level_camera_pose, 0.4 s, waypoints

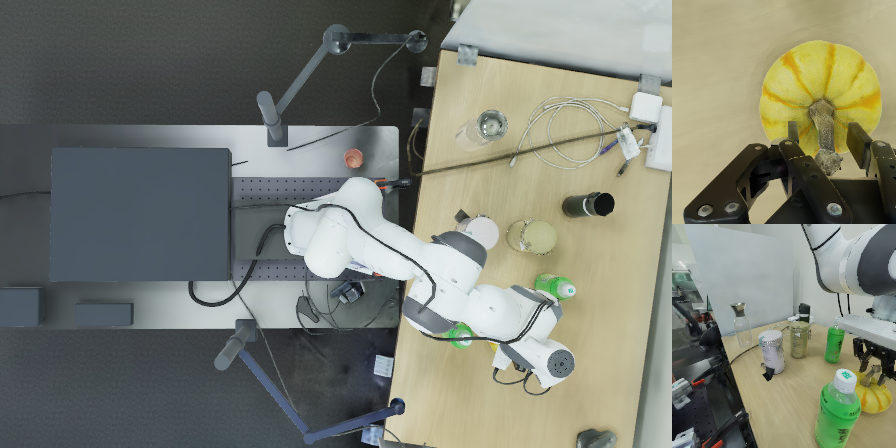R 579 1916 -312, 0 100 -2, 36 1 93, 46. Camera 2013, 3 100 1, 100 -3 0
R645979172500600498536501593046

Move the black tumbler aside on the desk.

R648957179500600499536501593046
